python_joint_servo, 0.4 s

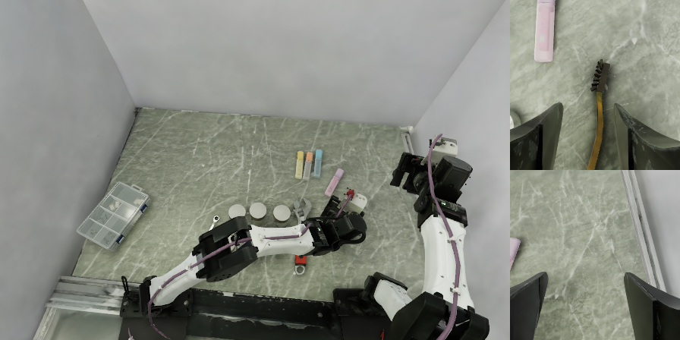R joints -25 61 47 -17 -8 -5, 312 -428 199, 84 -24 -49, -27 -96 0, 76. L joints -74 136 102 -2 -37 -21, 253 -249 57, 75 -46 -46, -54 -84 -4, 50. Camera -109 26 901, 53 0 -85, -1 -100 0
right.servo_j([-0.433, 1.057, 0.826, -0.296, -0.135, -0.091])
right.gripper.move(0.076)
left.servo_j([-1.296, 2.380, 1.777, -0.033, -0.642, -0.360])
left.gripper.move(0.050)

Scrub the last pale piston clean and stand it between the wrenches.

left.servo_j([-1.297, 2.331, 1.810, -0.069, -0.640, -0.347])
